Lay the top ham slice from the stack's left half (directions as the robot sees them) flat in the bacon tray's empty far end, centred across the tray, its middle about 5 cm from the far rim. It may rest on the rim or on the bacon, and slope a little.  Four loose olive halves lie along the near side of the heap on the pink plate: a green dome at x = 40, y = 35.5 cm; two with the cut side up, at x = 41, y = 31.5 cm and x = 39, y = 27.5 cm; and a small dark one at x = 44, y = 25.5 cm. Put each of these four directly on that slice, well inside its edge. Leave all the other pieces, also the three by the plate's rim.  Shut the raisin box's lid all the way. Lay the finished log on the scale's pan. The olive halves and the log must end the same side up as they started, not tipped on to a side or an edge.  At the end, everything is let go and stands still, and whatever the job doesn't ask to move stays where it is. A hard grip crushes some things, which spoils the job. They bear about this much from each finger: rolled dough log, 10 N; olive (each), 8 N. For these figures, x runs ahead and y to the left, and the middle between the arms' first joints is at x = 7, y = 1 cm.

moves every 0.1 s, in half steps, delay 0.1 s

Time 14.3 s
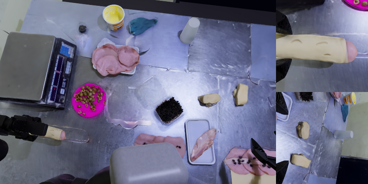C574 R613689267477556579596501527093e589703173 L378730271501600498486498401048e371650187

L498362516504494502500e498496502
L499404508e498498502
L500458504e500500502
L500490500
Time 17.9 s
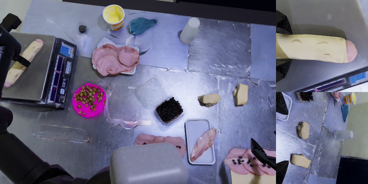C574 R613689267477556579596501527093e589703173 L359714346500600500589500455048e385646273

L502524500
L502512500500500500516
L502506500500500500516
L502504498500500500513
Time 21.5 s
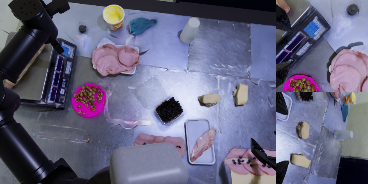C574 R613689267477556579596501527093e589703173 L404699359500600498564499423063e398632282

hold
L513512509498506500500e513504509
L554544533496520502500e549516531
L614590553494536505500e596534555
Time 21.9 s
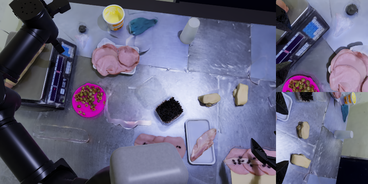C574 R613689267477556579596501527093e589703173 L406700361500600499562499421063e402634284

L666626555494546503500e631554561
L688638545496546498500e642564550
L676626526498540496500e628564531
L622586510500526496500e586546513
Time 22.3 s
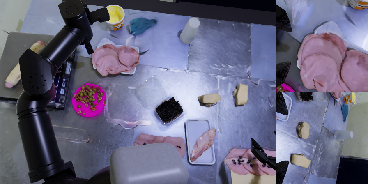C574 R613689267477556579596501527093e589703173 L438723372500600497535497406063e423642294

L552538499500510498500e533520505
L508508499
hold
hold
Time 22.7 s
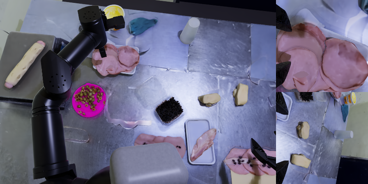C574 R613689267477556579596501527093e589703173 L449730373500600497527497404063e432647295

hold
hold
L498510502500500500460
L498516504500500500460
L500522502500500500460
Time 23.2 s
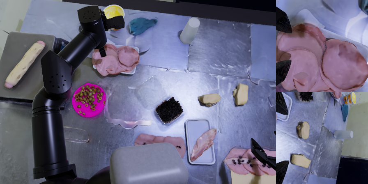C574 R613689267477556579596501527093e589703173 L448731373501600497527497404048e432648295

L502520502500500500461
L502516502498500500474
L502514502498500500486
L502512500
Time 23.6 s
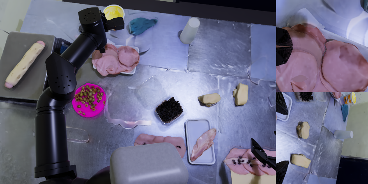C574 R613689267477556579596501527093e589703173 L448734374501600497528497404000e435650295

L500512498
L502512498
L504512500
L504510500
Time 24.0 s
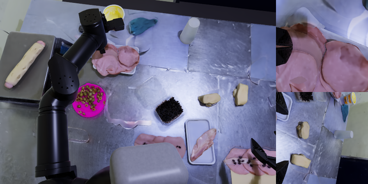C574 R613689267477556579596501527093e589703173 L448736374500600497528497404000e436652295

L504510498
L504510498
L504508498
L504508500
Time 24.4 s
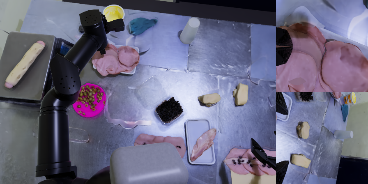C574 R613689267477556579596501527093e589703173 L448738374500600497528497404000e437653295

L504508500
L504508498e496506498
L504508498
L506508495
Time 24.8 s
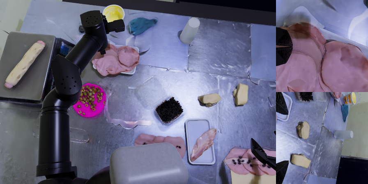C574 R613689267477556579596501527093e589703173 L448739374500600497528497404000e438654295

L500508498
L500506500
L502508498
L506508497
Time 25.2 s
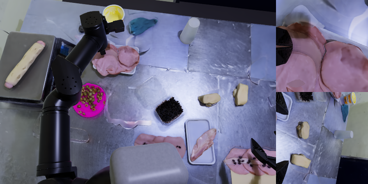C574 R613689267477556579596501527093e589703173 L448740374500600497528497404000e438655295

L504508498
L504508498e496502500
L504508496
L504508496e492500501
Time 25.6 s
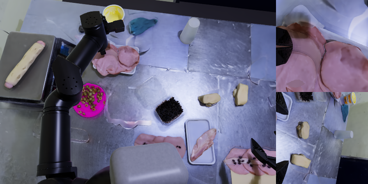C574 R613689267477556579596501527093e589703173 L448740374500600497528497404000e439655295

L504508496
L504508496
L504508496
L504506496
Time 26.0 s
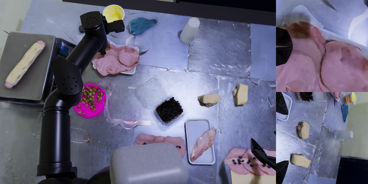C574 R613689267477556579596501527093e589703173 L448740374500600497528497404000e439655295

L504506496e492500501
L504506496
L504506496e492498501
L504506496e492498501
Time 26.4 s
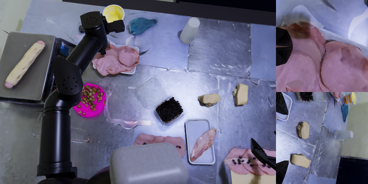C574 R613689267477556579596501527093e589703173 L448740374500600497528497404000e439655295

L504506496e492498501
L504506496e492498501
L504504496e492498501
L504504496e492498501
L504504496
L503504492500500500514e482496500
L505504489500500500508
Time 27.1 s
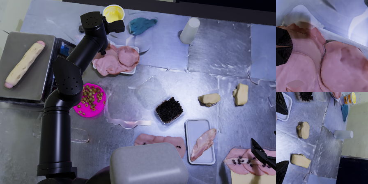C574 R613689267477556579596501527093e589703173 L448740374500600498528498404001e438655295

L507504487498502498511
L505504489498502498506
L505504489498500498505
L505502491
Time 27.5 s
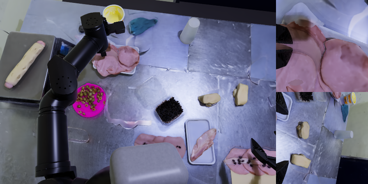C574 R613689267477556579596501527093e589703173 L448740373500600498528498404010e434654295

L503490494506504499500
L504480496516508498500
L504468498520512498500
L502470502516508498500
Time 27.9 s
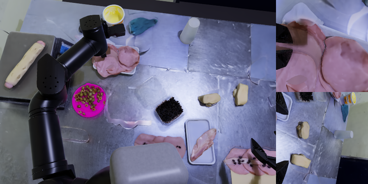C574 R613689267477556579596501527093e589703173 L448739372500600505525505403011e425651294

L503480490514506499500
L500490478516508498500
L499490472518510498500
L501490474516508500500
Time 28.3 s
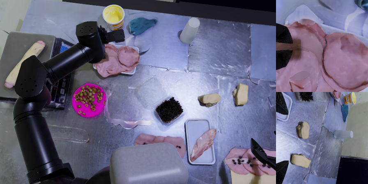C574 R613689267477556579596501527093e589703173 L448736370501599516519516403011e413649290

L503492474516508500505
L503494472518508498505
L499496468518508498500
L499496472516508498500
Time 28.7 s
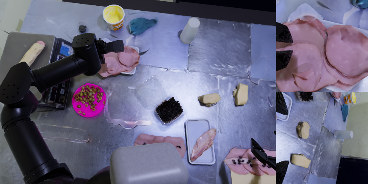C574 R613689267477556579596501527093e589703173 L448735365502596529514529405015e402649285

L501496472516508498500
L499494472516508500500
L499496470516508500500
L499494474516508500500
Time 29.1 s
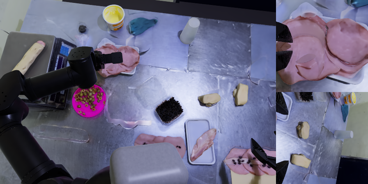C574 R613689267477556579596501527093e589703173 L448735359504592540509540409016e393651280

L497496472516508498500
L499494472518508498500
L497496470518508500500
L499496474516506500500
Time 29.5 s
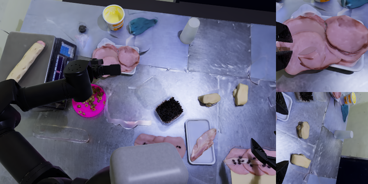C574 R613689267477556579596501527093e589703173 L448734354507586551504551414016e387654274

L497496474516506500506
L497494472518508500506
L497496472518508500505
L497500472516508500500
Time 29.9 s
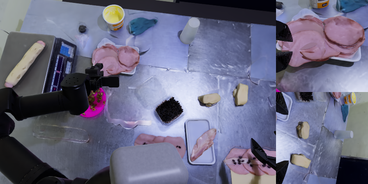C574 R613689267477556579596501527093e589703173 L448733349510578561499562421020e382655268

L498500482508504499500
L496500482508504499500
L499496486512504501500
L498502478510506501500
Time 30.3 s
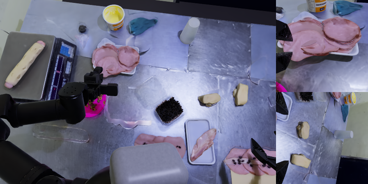C574 R613689267477556579596501527093e589703173 L448733345512573567497568427021e378657264

L498500482510506501500
L494498484510504501500
L496500484510504501500
L499502488512504499500
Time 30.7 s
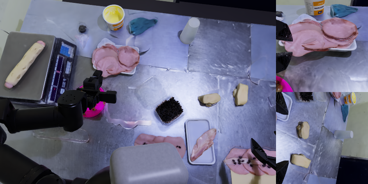C574 R613689267477556579596501527093e589703173 L448733342515568572494574433021e376657260

L499506490512504499500
L495508490510504501500
L497508490508504501500
L497506492508504501500
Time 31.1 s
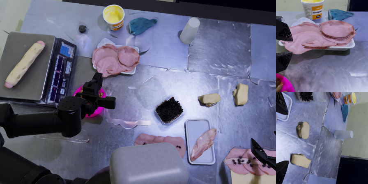C574 R613689267477556579596501527093e589703173 L448733340517561577492579439021e374658257

L497504494508504501500
L495504494508504499500
L498504496506504499500
L494506497506502501500
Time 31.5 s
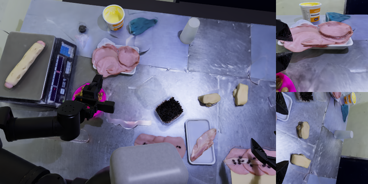C574 R613689267477556579596501527093e589703173 L448734338520557580490582444021e373659255

L496504500506502501500
L496506498506502501500
L496502500506502501500
L496504498506502499500
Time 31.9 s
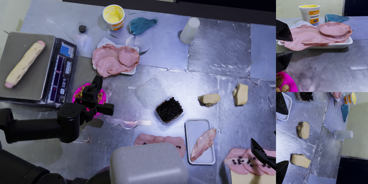C574 R613689267477556579596501527093e589703173 L448735338521553582489585448021e373660254

L496502500506502499500
L494506499506502501500
L496504500506502501500
L496506498506502501500
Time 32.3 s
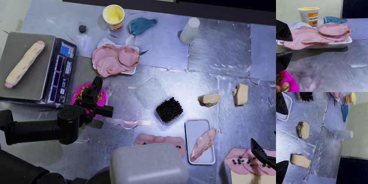C574 R613689267477556579596501527093e589703173 L448736337523550584488587452021e373660253

L498502500508502499500
L498504500
hold
L498498502
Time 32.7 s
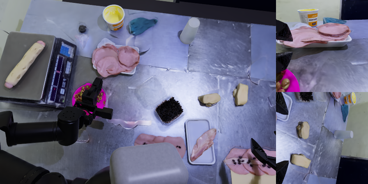C574 R613689267477556579596501527093e589703173 L448737337524547585488588455021e372661253

L498496502
L498496502
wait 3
L505504512
L510510521
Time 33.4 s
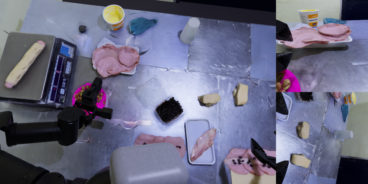C574 R613689267477556579596501527093e589703173 L447737337524547585488588455021e373661253

L515512525
Re504486479 L515510525
Re506484475 L515512525
R506500495 L514512523
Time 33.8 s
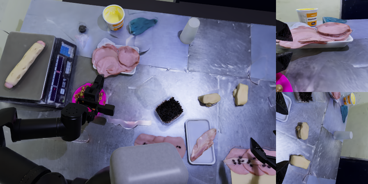C574 R612689267476556579596502528093e590702172 L450739342523547585488588455021e375663256

L509500513500500500491
L504488504500500500491
R498500502500500500460e504486481 L502488502500500500480
R500500500500500500460e504486481 L500492502502500500484
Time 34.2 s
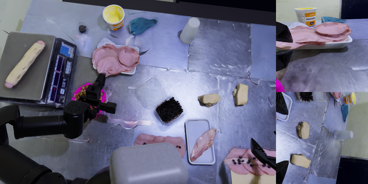C574 R612689267476556579596502528090e590701171 L451739344524547585487588455013e376664258

R504500496500500500460 L500496502500500500491
R500500500500500500460 L500500500500500500491
R500500500500500500471 L498500500500500500491
R498498500500500500481
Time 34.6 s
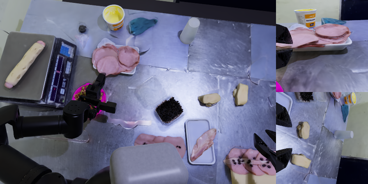C574 R613689267476557579596502527039e590700169 L451738344524546585487589455009e376663258

R500498500500500500493
hold
hold
hold
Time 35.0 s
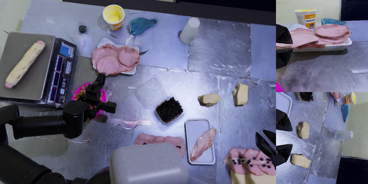C574 R613689267477557579596502527027e590699169 L451738344524546585488589456009e376663258

hold
L500490500508500499492
L500478500516500496492
L500472498518500494492
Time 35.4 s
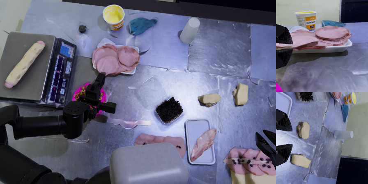C574 R613689267476557579596502527027e590699169 L451736345524543587488590459008e376664258

L502472498516500494493
Re500488484 L502480500512500497495
Re502486482 L502482498512500497500
L502478500514500497500
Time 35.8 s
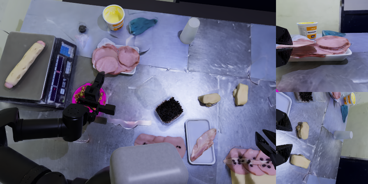C574 R613689267476556579596502528027e591698168 L451732344525533591491594469004e375664256

L502476500514500497500
R496500502 L504474502514502495497
R496502502 L504478502512502495497
L500480502512500497497
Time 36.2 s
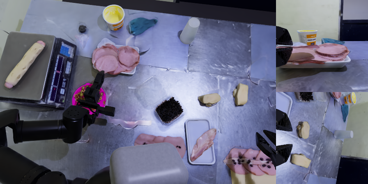C574 R613689267477557579596502527027e591698167 L451728344526524593493597477003e375665255

L502482502510500499497
Re501490488 L502484502508500497497
Re501490488 L506482501508500497497
R504500498 L504484502508500497497
